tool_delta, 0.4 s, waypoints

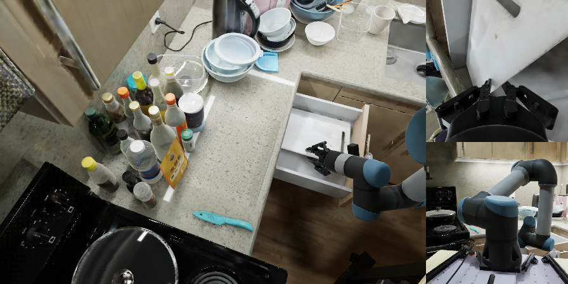R 372 970 453, -38 73 57, 22 67 -71, 28. Camera 901, -1 88 47, 100 1 0

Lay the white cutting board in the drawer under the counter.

R500514508493501499472
